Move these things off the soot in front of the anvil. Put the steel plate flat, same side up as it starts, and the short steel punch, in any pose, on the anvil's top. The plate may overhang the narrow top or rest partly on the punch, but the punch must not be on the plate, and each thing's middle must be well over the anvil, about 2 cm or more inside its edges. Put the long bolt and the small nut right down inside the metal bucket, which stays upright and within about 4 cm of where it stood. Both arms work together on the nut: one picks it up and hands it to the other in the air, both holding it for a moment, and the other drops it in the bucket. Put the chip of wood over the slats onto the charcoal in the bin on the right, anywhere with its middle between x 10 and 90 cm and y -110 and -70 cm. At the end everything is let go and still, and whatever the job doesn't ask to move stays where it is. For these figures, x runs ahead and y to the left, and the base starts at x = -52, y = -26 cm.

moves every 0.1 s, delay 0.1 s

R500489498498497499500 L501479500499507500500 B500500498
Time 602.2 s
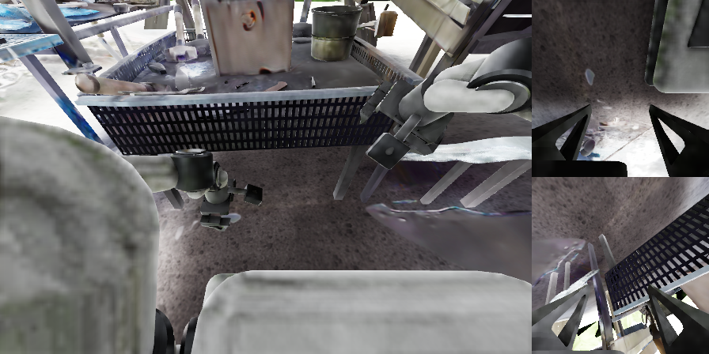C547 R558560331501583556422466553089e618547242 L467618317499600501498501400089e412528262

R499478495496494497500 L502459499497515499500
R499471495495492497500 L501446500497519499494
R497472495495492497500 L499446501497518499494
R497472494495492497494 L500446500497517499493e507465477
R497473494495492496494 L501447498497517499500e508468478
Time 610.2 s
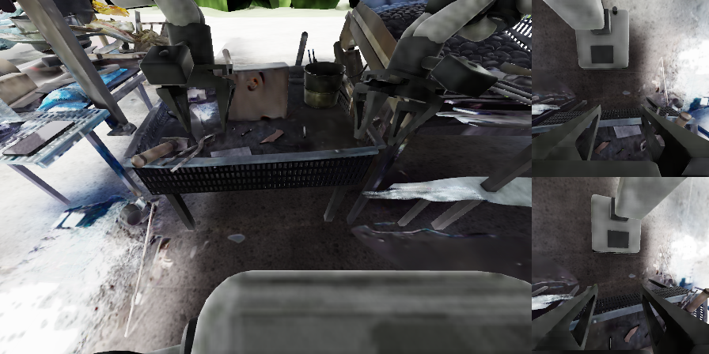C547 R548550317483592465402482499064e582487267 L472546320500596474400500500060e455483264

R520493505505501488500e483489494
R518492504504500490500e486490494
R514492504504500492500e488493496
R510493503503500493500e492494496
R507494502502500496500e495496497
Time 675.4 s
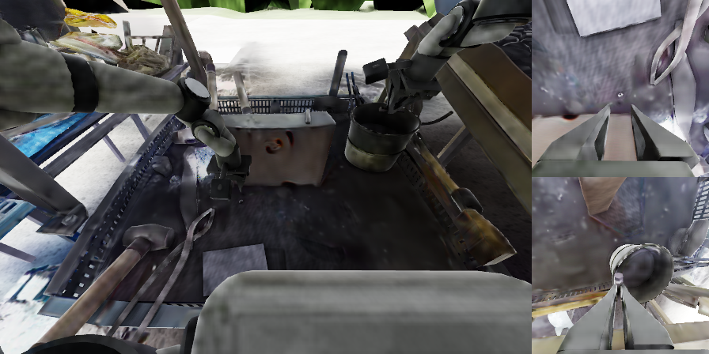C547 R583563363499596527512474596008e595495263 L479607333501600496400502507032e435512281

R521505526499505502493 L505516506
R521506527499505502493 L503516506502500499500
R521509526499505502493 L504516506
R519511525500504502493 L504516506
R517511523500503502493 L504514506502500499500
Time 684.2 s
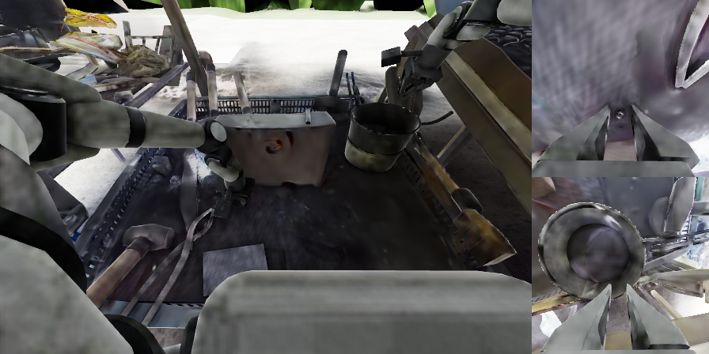C547 R601565388497596528527474593023e587506285 L479630337502600501403502524032e437525290

L500499499
L500499499
hold
L499499499500500500469
L499499499500500500469
L499499499500500500483
L500499499500500500491
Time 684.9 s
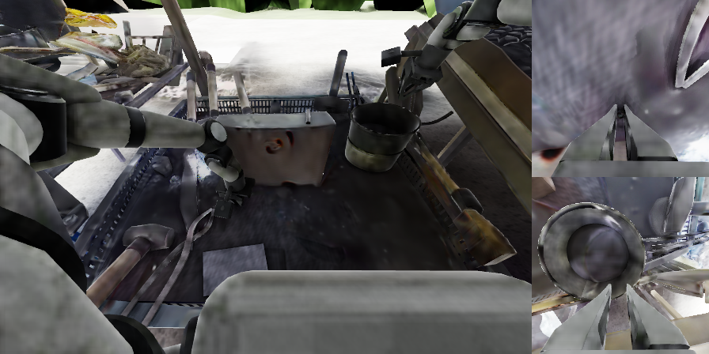C547 R601565388497596528527474593023e587506285 L479630338502600501403502524010e437525290

L500500499500500500491
L500499499500500500491
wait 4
R491498488498500500500 L501488499502501499491
R482497476496501501500 L501477497504502498491
R475493471495501503500 L500472497505501498491
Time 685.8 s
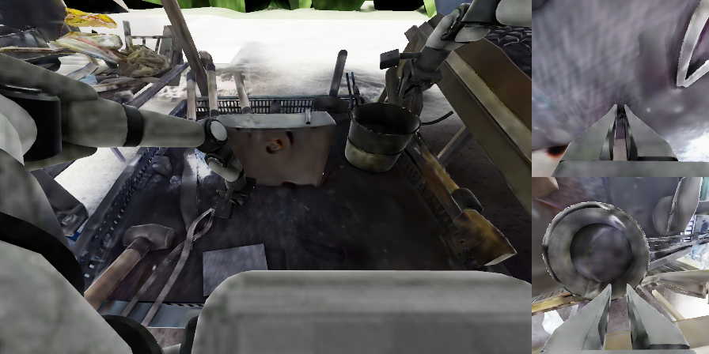C547 R598567383497597524527478594023e587504283 L481625337504600503404503526010e436523288

R477491473494502503500 L504475495506501498491
R476494473491503503500 L510478493507502498491
R474498475491503504500 L512480493507502498491
R472498476490503504500 L511481495507502498491
R470499475488503504500 L512481494508502498491
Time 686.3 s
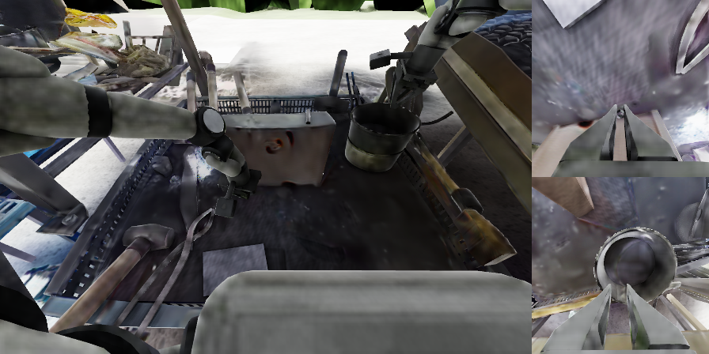C547 R586564370493599510531493595023e587498277 L487614334510598514405505530010e432515280

R471499477488502504500 L512482494508502498491
R469500477488502504496 L514483494508502498491
R469501476487503504500 L516483494509502499491
R470501477487502504500 L517484493508502499491
R469500477488502504500 L517484493508503498491
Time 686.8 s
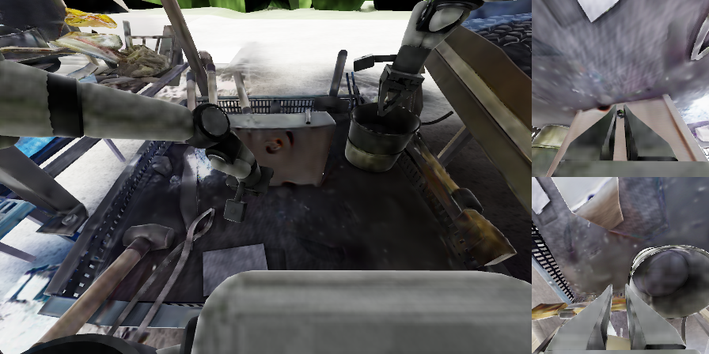C547 R572564359486598488535516592019e583496277 L497605330516595528407505535010e431510274

R469501475487503504500 L517484495509502498491
R469500476487503504500e485494502 L518485493509502498491
R469500477487502504500e484494503 L518484494509503498491
R469499477488503504500 L518484493509503498491
R471498478489503504500 L518484494509502498491
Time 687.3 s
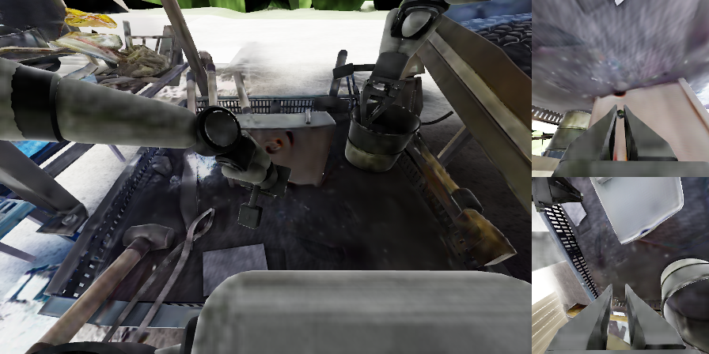C547 R557565347479592468537538585019e577495279 L507596327523588541409504541010e430507271

R471500477488503504500 L519485493509502498491
R469501475487502504500 L519484494509502498491
R470502476487502504500 L518485493508502498491
R471505475488502504495e487498503 L519484493509503498491
R473507475489502503495e488498502 L520485493509503498491e509489499
